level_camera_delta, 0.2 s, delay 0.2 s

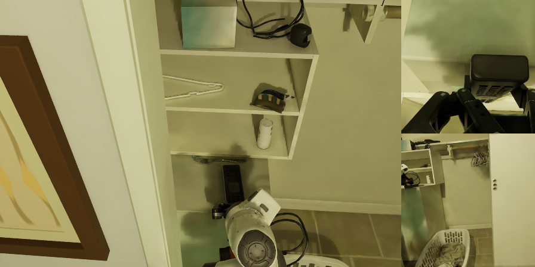R 86 813 573, -3 65 76, -100 0 -4, 52. Camera 1643, -1 69 73, 100 1 0

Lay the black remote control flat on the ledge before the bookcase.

R499501504499500500460
